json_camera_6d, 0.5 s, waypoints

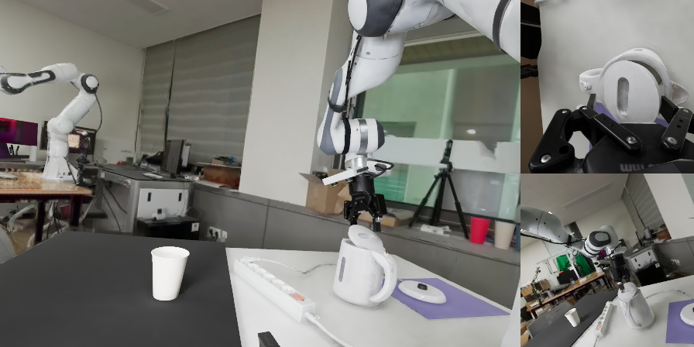R 308 174 856, -1 96 -27, -40 24 88, 88. Camera 357, 13 -99 -4
{"arm": {"position": [0.308, 0.174, 0.856], "rotation": [-0.915, -0.112, -0.387, -0.403, 0.242, 0.883], "gripper": 0.088}}

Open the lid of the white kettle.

{"arm": {"position": [0.329, 0.132, 0.816], "rotation": [-0.907, -0.104, -0.409, -0.422, 0.224, 0.878], "gripper": 0.088}}
